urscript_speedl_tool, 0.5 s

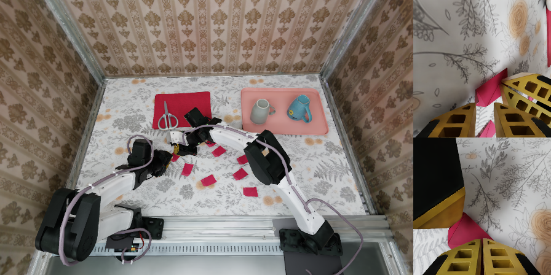R -147 835 412, -74 65 -17, -23 0 97, 0. L -175 825 372, 39 75 53, 44 -66 61, 14. Camera 851, -2 87 50, 100 2 0

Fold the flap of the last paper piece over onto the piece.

speedl(in_tool([-0.003, -0.001, 0.002, 0.00, 0.00, 0.00]), a=5) # right
rq_move(255) # right
speedl(in_tool([0.009, 0.025, 0.013, 0.00, 0.00, 0.00]), a=5) # left
rq_move(214) # left
